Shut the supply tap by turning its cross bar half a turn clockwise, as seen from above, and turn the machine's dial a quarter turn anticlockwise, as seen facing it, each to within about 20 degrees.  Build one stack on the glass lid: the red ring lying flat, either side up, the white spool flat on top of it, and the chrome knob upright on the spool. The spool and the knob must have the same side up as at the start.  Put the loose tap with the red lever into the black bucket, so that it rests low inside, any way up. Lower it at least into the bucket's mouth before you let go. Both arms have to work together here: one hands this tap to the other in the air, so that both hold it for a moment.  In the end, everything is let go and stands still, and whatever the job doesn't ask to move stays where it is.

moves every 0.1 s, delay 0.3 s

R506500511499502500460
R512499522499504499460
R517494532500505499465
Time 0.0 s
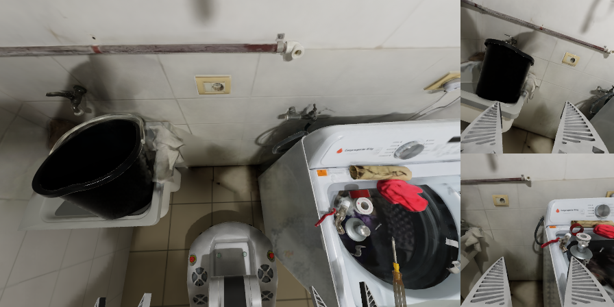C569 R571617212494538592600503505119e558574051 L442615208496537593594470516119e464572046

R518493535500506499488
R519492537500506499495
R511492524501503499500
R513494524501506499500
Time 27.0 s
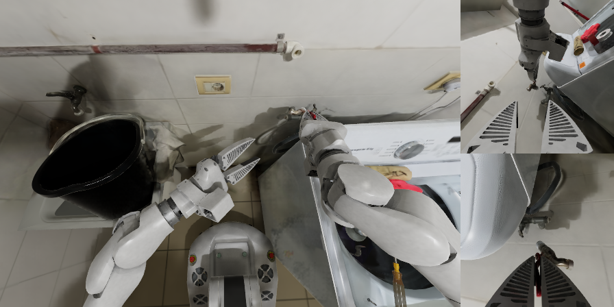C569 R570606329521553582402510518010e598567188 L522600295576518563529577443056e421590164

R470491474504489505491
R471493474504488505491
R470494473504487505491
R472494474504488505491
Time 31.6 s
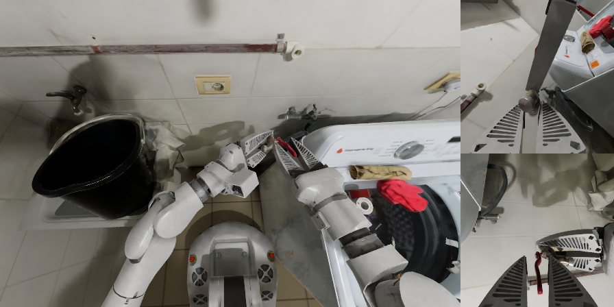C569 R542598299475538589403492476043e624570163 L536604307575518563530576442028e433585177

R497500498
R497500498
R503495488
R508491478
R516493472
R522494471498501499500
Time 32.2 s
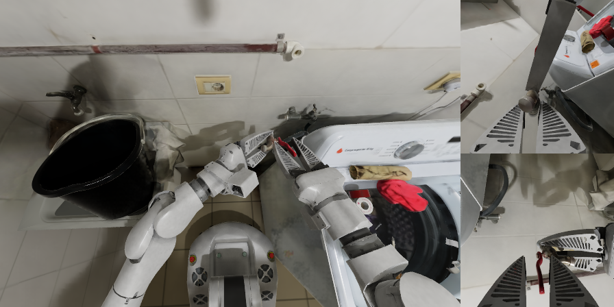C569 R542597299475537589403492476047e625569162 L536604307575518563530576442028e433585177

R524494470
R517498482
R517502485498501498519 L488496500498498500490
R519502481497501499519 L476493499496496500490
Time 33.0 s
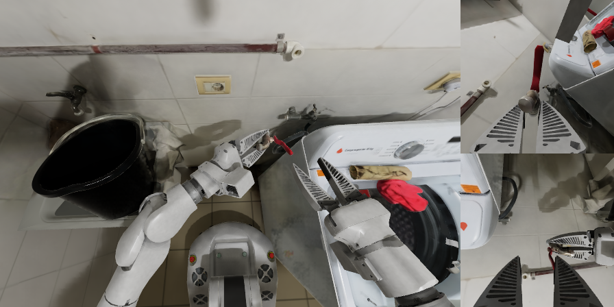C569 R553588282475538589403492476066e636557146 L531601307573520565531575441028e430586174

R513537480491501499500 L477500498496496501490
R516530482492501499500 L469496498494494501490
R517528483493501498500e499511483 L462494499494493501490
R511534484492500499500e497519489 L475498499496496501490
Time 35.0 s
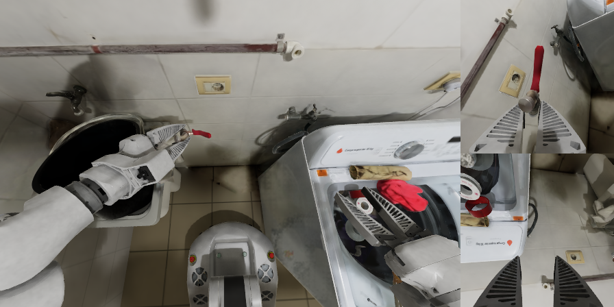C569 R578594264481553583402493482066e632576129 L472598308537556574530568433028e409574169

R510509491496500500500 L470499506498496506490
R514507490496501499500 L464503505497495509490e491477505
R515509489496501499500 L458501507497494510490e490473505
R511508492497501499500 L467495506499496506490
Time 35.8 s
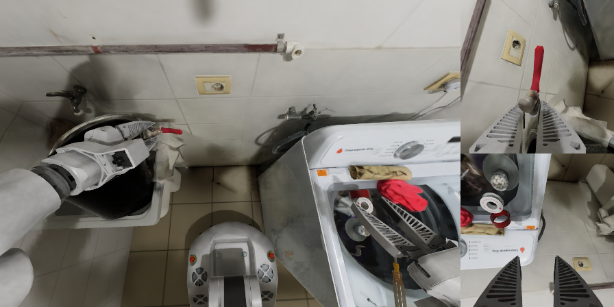C569 R588596258484559579401494485066e632576125 L447600311515568572521569430028e404560173

R511507491497501500500 L471500504499497505490e495481501
R514508490496501499500e504492493 L462500504498496506490
R515509489495500499500e505489492 L458502505497496506490
R509509491496500499500 L471501504498497504490
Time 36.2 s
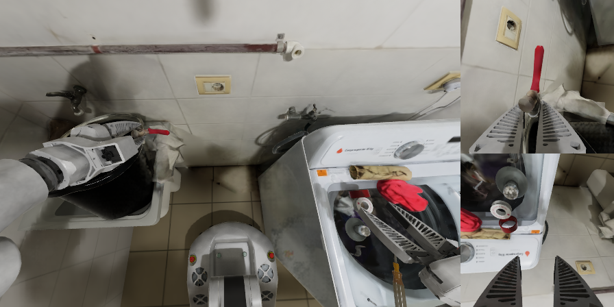C569 R593598255485562577401494486066e632576124 L436602311506572569517567428028e403555174

R509511493497500499500 L471502503498497503490
R512513495497500499500 L465506502497497504490
R515514496497501499500e503493493 L459507502497497505490e497483501
R510510497e504490493 L472503501498498503490e497484501
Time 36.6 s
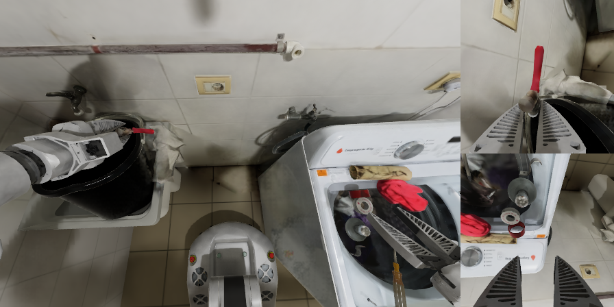C569 R598599252487565575401494487066e633574122 L423604312499575566516565426028e402550175

R510513496497500499500 L470497503499497502490
R513513496496500499500 L466504503497498503490
R516513496496501499500 L462509502496498503490
R511509498 L474504502498498502490
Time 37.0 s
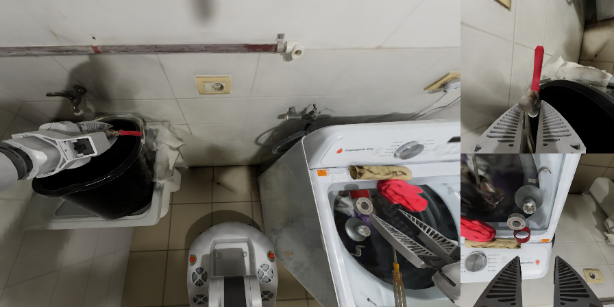C569 R602603251487566574401495488066e634572120 L411607313493578563514563424028e402546175

R507511501 L476509499497498502490
R507515504e502493496 L472516498496498503490
R506517506e503493497 L467518497495498503490
R505514502 L479511499497499502490
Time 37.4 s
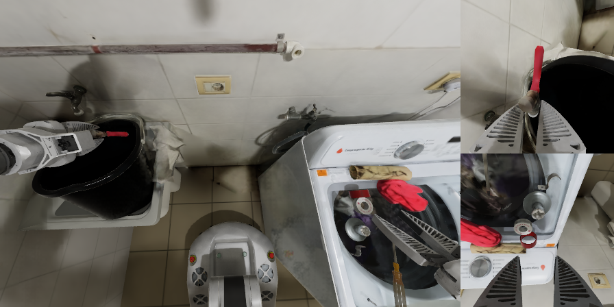C569 R607606251489569572401495489066e634572120 L399610313489580559513560421028e403543177

R504514502 L485514497497499502490
R506516505 L485525493495499502490e508495507
R507517506 L482531491494499502490e511495510
R505511504 L487514497
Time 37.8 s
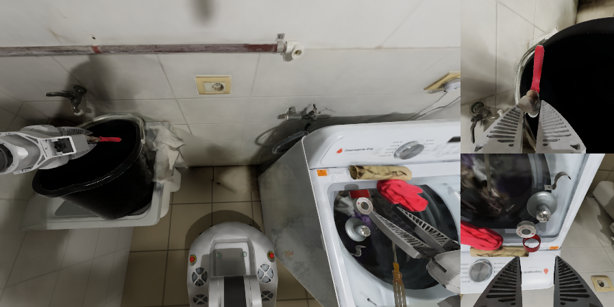C569 R609611253489569572401495489066e635570119 L390617311485583554512555418028e405541179

R503507503 L495516495497500500490
R502507503 L499523492496500500490
R501506503 L499523492496500500490
R501504503 L499520493496500500490
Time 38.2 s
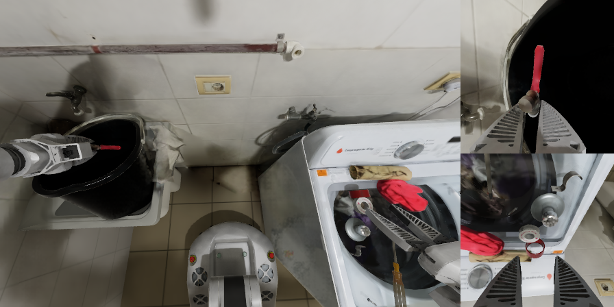C569 R611615255489569571401495489066e635571119 L384626308482586548511550414028e408540182

R502504503 L499517494
R501503502e498505507 L499508498
R501503502e498506507 L499508497499499500490
R502502502 L499508497498499500490
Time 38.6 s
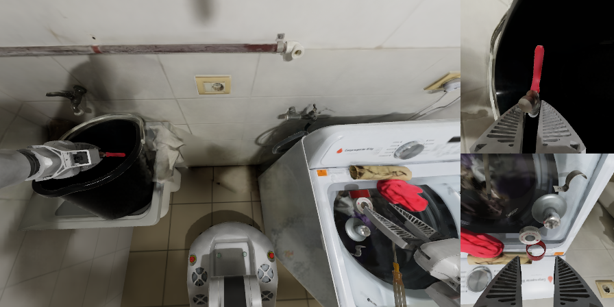C569 R612617256489569571401495489066e635571119 L384635305482588543510545411028e411541185

R501504501 L499509496
R501505501 L499506498
R502504502 L498506498499500500490
R502503502 L497506497e504498503
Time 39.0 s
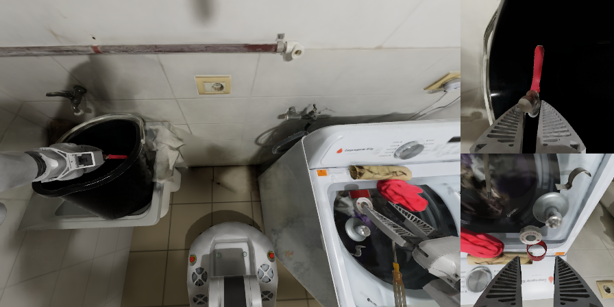C569 R612618257489569571401495489066e634572120 L384638304482589541511544411028e413542186

R501503502e499504506 L499505498
R501503502e498504507 L498502499
R501502501 L498502499
R501502499 L499502499e504499503
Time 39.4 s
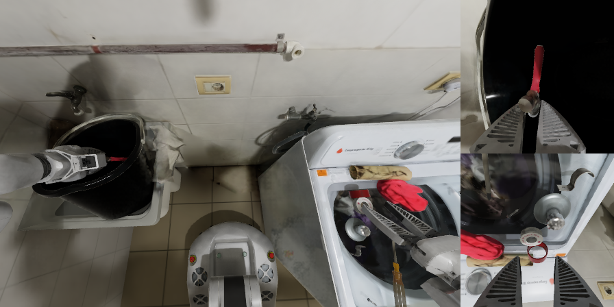C569 R612619258489569571401495489066e634572120 L384641303482590540510542410028e414542186

R500503499 Le504498503
R500503499 L497496501
R500502499 L498498501
L498501499e504501503
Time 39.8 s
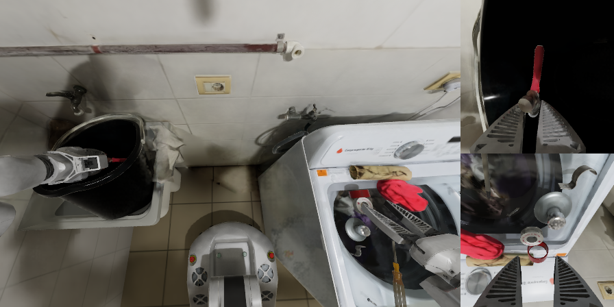C569 R612619258489569572401495489066e633574121 L385642302482590540510542410028e414542186

L498502498
hold
Le504501503
Le505501503
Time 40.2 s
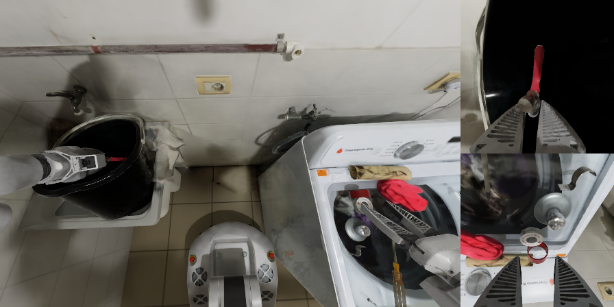C569 R612620258489569571401495489066e633574121 L384641303482590540511543410028e414542186

L500498501e504501503
Le504502502
Le504502503
L500502499e505502503
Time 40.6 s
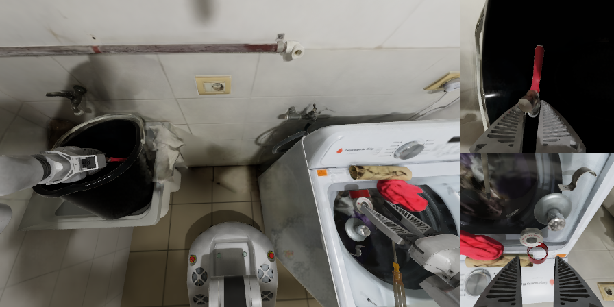C569 R612620258489569571401495489066e633574121 L384641303482590540511543410028e413541186

Le505502503
hold
hold
R499508506499500500500 L500500500499500500528e506498504
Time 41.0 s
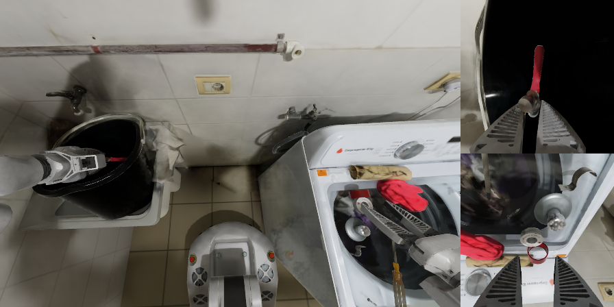C569 R612620258489569571401495489066e634573121 L384641303482590540511543410028e414541186

R498515513 L500500500499500500528e506497504
R498512520 L501500501500500500524
R498511521 L501500501
R499507519e497506514 L499500499
R499503517e495511513 L499501498
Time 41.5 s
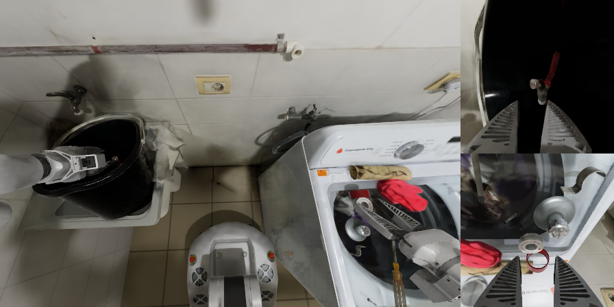C569 R612626260489571570401495489066e634573123 L384641303482590540511542410052e415541187

R497499513 L499502499
R499498510 L500502499
R499499506501500500495
R500497504501500500495e497506503
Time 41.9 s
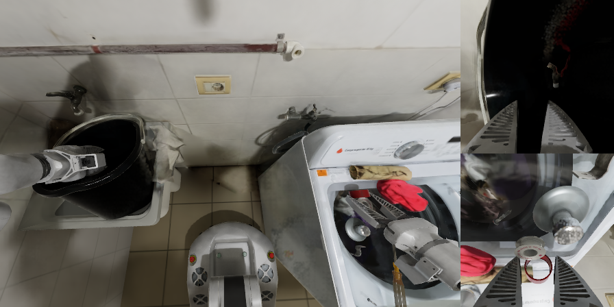C569 R611631266489571570401496489066e633574128 L384641303482590540511542410054e414541187

R500497502501500500495e497506502
R498499501500500501495
R498498501500500500495
R498498500500500500495
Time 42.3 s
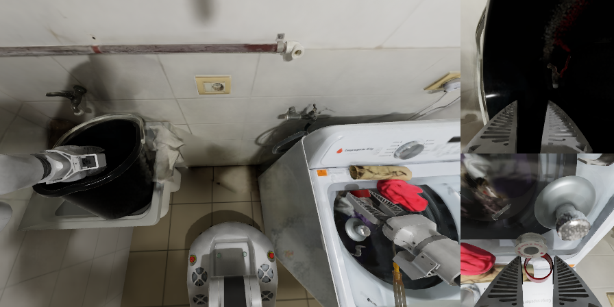C569 R611631268490570570401496489061e632575129 L384641303482590540511542410054e414541187

R498499500500499501495
R499500500500500501495
R502499501500500500495
R501499500500500500508
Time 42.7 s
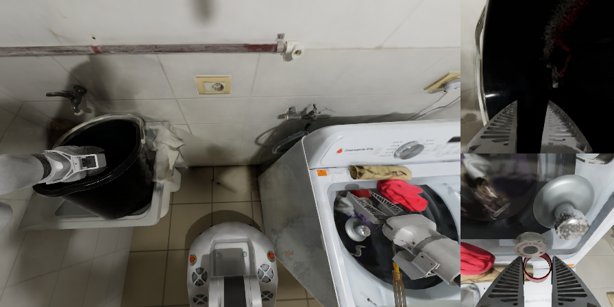C569 R611631268489570570401496489056e632576130 L384641303482590540511542410054e414541187

hold
R500487500 L500488503501500500500
R501476500 L499477506502500499500
R511476493503500502500 L498466508503500499500
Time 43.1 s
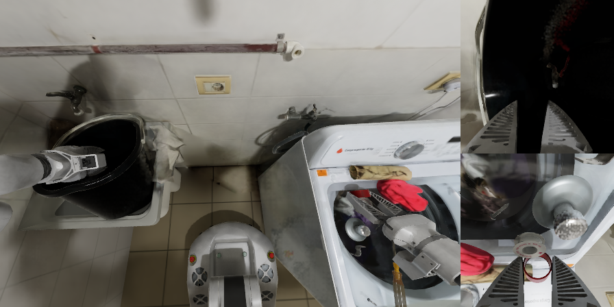C569 R611631268489570570401495489056e632575130 L384641303482590540511542410054e414541187

R521483485505501503500e495513475 L499461507504500499500
R521503474502501505500e493516469 L499461506504500499500
R521508474503501506500 L498462502503500499525
R525510474504501506500 L499461500502500499525
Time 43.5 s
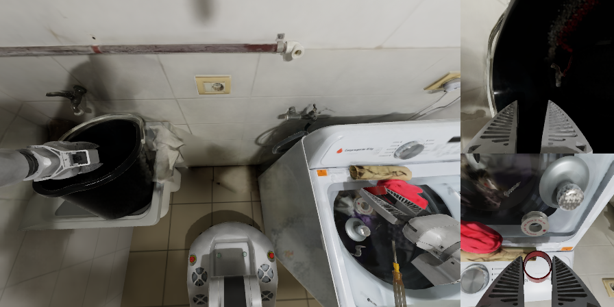C569 R615619268488567574401494489056e632575128 L384633304483589542511544411054e412538185

R526511473504501506500 L499461499502500499512
R518510481502501504500 L500473500
R518509482503501505500 L500473496
R525503481505501505500 L502467491500500498500
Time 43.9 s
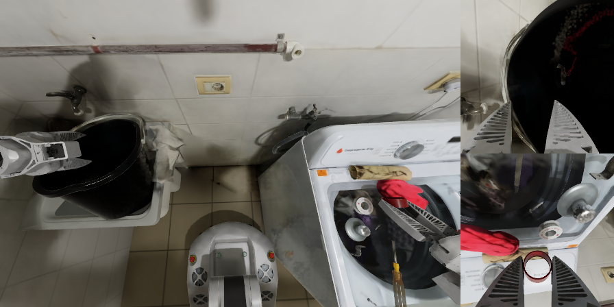C569 R625618260485560578401488490056e630580116 L384618304484588545511547412077e406534181

R530506477505502505500 L501460491e490479489
R518506485503501504500 L499474495e495482493
R511506490501501503500 L498471497501501500500
R510502492502501502500 L500472495
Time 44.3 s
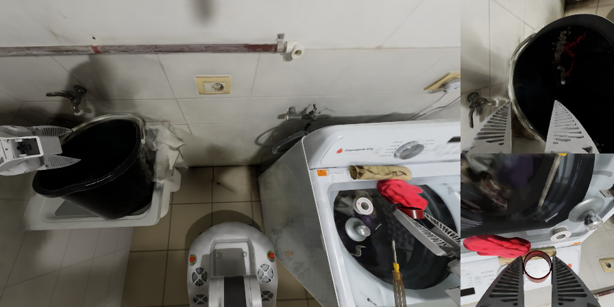C569 R634619253482554582402482490056e628583107 L385608301486588545512546412078e403530177

R511501492 L502474495501501499500
R509502492e500497492 L502478496
R507502494501500501500 L500482496
R503502496 L500488498e500487497
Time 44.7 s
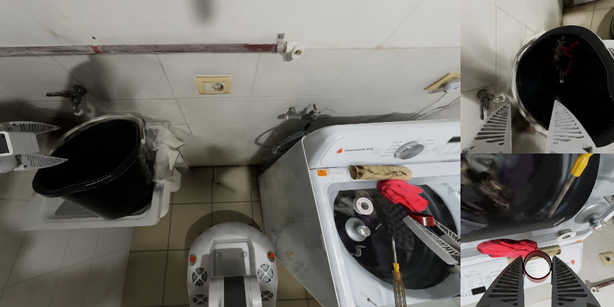C569 R640620249481551584403478491056e626583102 L385598299487588545511546412078e401524175

R502502498499504507500 L500490499500500499500e501485498
R501502499497507513500 L498481501
R502499500497508513500 L499485500
R502497501498507510500 L500491498
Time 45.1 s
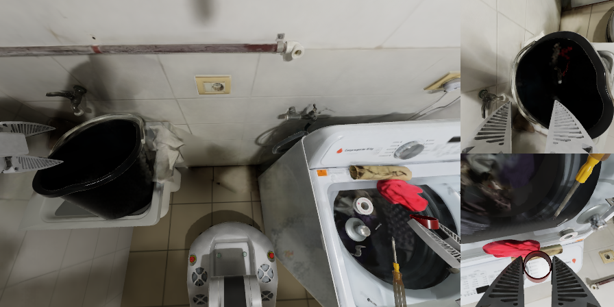C569 R642620248480550585403476492056e626583101 L386595297488589544512545412078e400521173

R501498501499506510500 L500492499
R501498501499506510500 L500492499e501488498
R502499501498506510500 L500492499e501486498
R501498501499504508500e500501503 L499483503
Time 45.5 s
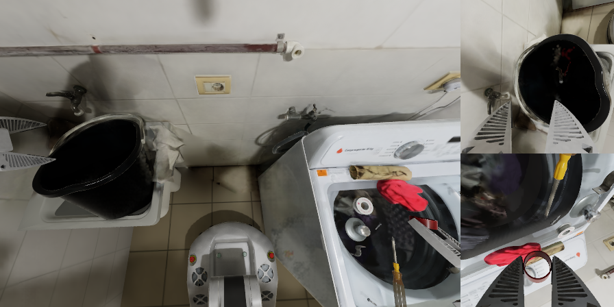C569 R642620247480550584408460502056e625586103 L386591296488589545512546412078e400518172

R501498501496512521500e496508510 L500489502
R502499500492521535500 L500496501
R502499500492524541500 L500498500
R502498501492525543500 L500498500e503491500
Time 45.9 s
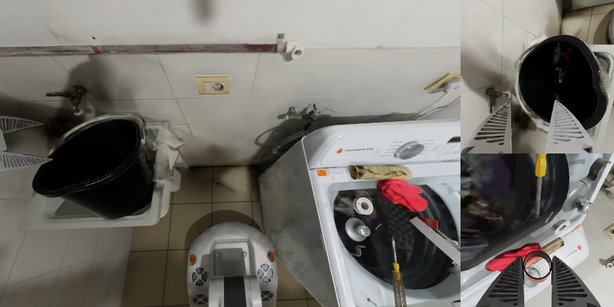C569 R641620247480550584417445512056e623588106 L386589296488589545512546412078e400515171

R502502500490527546500 L500498501e503489500
R502505499489528548500 L499488505
R500508498488527549500
R500509497489525545500e487510491 L499504498
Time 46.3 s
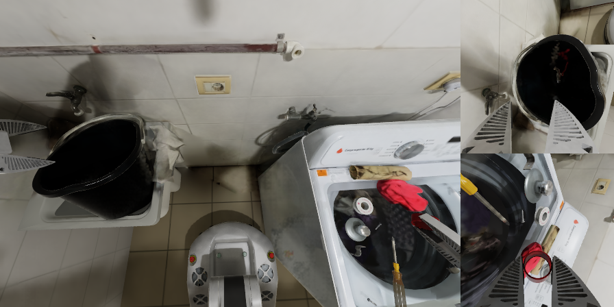C569 R642618248480549585463416539056e619593110 L386590295488589544512545412078e400514171

R500504499491524542500e487509494 L499503499
R499507497490524542500 Le503490500
R498506498490524542500 Le504490500
R498501501491524542500 L500491503
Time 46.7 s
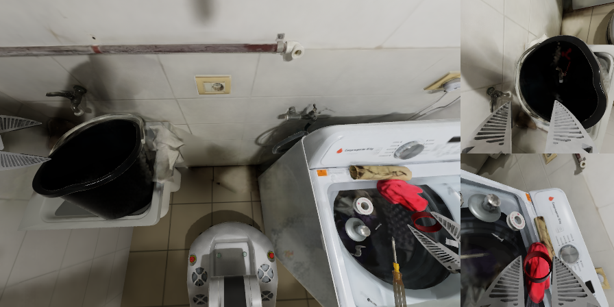C569 R643618248479548585538424553056e614598108 L386588296488589545512546412078e400513171

R500498501491524542500e495506516
R499498501492524542500e497505521 L499504498
R501499501495515523500 L499504498
R500498502499504506500
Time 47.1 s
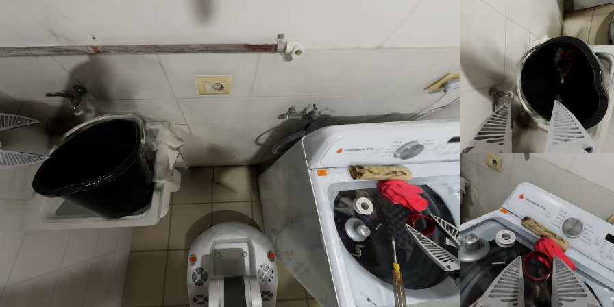C569 R642621247479549584588472539056e609602110 L386587296488588546512547413078e401511171

R500498502
R500499501
hold
hold
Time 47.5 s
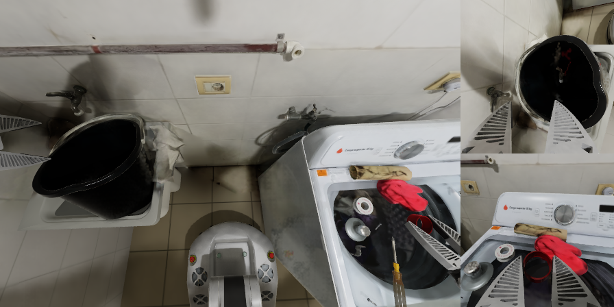C569 R642620247479549585597500524056e608603115 L386588296488588545512546412078e401510171

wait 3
R501505500497500499500
R501510500494499497500
R500516500491498495500
R502518500489498494500
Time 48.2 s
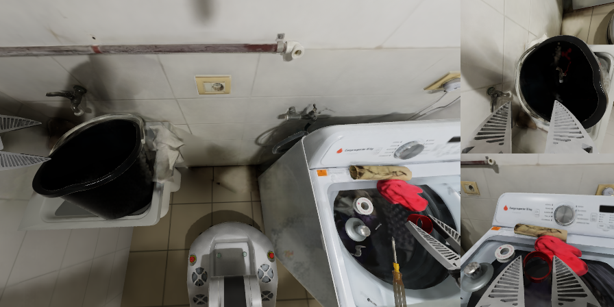C569 R642620248479549585597500524056e609603115 L386588296488588545512546412078e401510171

R502519500492499496500
R502517500496499498500
R502514499
R502510499
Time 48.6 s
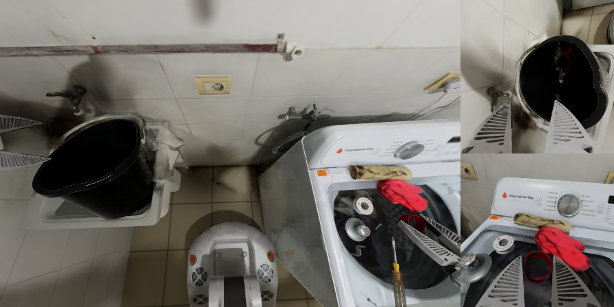C569 R642626248480559578596498527056e613600117 L386588296488588545512546412078e401510171

R500509499
R500511499
R501509499499500499514
R501506498499500499512
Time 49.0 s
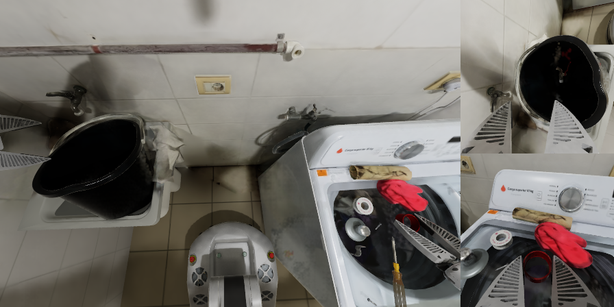C569 R642630248480561577596497527056e614599117 L386588296488588545512546412078e401510171

R500504498500501499506
R500504498
R501505498
R502504498
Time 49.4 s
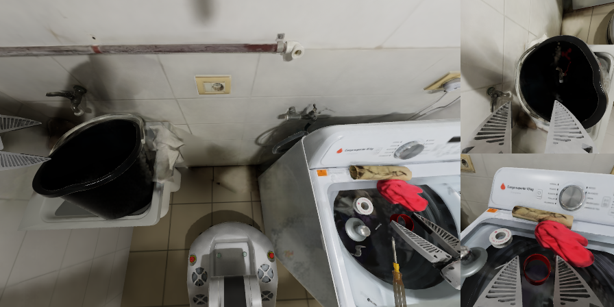C569 R642631248480561577596497527067e613600117 L386588296488588545512546412078e401510171

R501494494
R501485491
R494475491499499500505
R484471491498498501505
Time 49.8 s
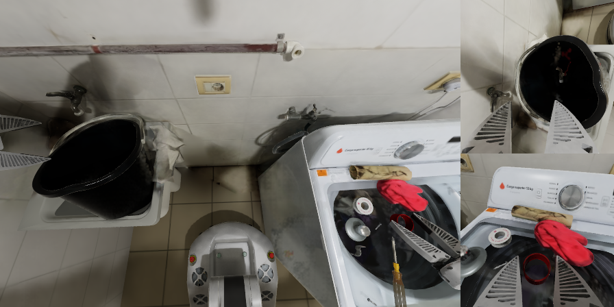C569 R643631248481561577596496527067e613600116 L386588296488588545512546412078e401510171

R474480500497497501500
R467492508497497501500
R468495512498497502500
R473494511
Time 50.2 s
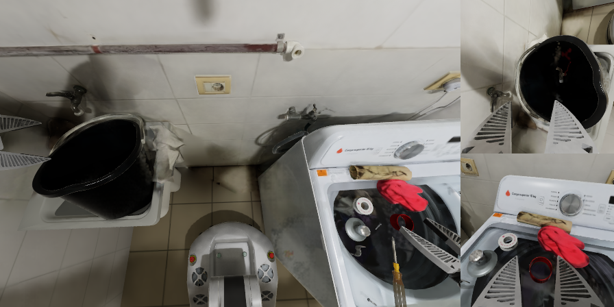C569 R640623244480563575596497528070e615598116 L386588296488588545512546412078e401510171

R478494510499498501500e504496507
R480495508e505495507
R486496506
R486497505499499500500
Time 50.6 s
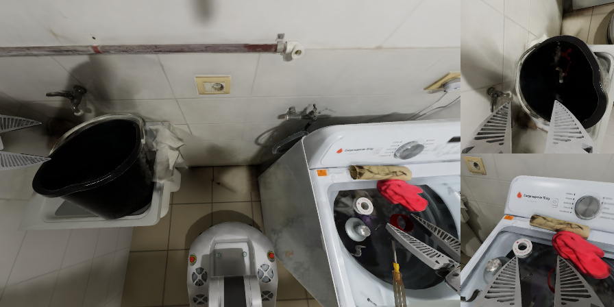C569 R628622247477565572595499531071e616597119 L386588296488588545512546412078e401510171

R490497504
R493496504
R492498504
R491498504500499501500
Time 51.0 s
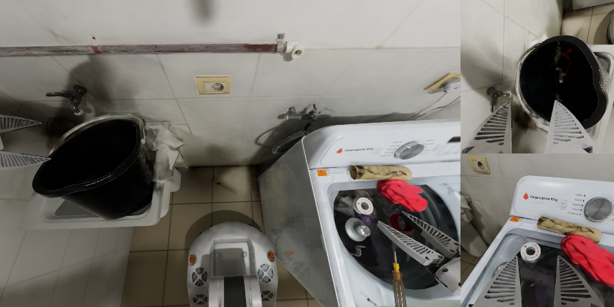C569 R623621249476566571595500532071e617596121 L386588296488588545512546412078e401510171

R491497503e504496502
R492497503e505496501
R494500501
R494501501499499501500
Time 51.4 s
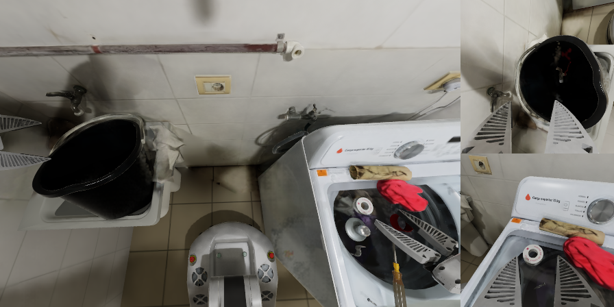C569 R620621250475566571594500533071e617596122 L386588296488588545512546412078e401510171

R495501501
R497499501
R496498501
R496498501
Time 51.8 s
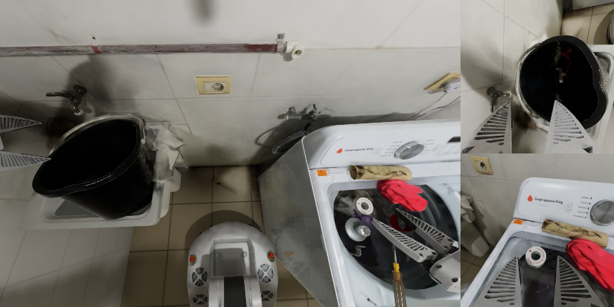C569 R619621251475567570594501533071e618595123 L386588296488588545512546412078e401510171

R496498501
R497499500
R498500500
hold
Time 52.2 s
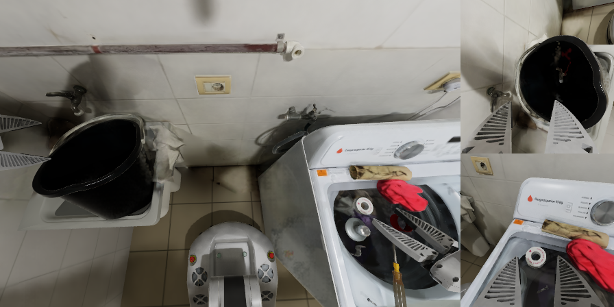C569 R619620251475567570594501533071e619595123 L386588296488588545512546412078e401510171

hold
R497507505
R494515511
R497518515
R499518517
R500515515
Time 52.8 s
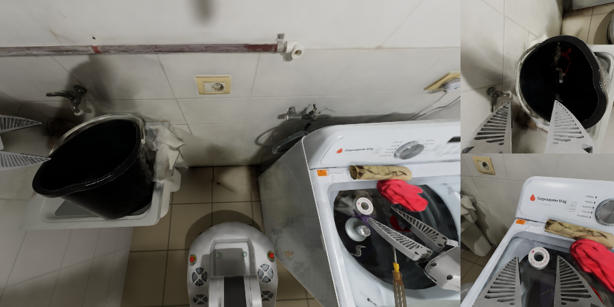C569 R616623252473567569594502535071e618596124 L386588296488588545512546412078e401510171

R502510513
R503506510
R503504507e503498501
R504502504500501498495e504497499
